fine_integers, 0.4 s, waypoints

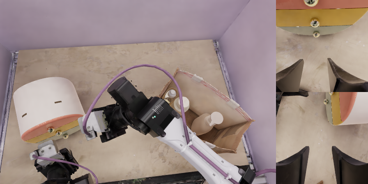R 244 81 260, -16 74 -65, 92 34 17, 46. L 156 235 171, 77 31 -56, 38 -93 1, 45. Camera 139 2 852, 35 -6 -93, -2 -100 5
24381,8084,26030,-13033,-20345,-7945,4581,15576,23496,17069,-25865,-5166,-13701,4497

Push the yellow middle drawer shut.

done
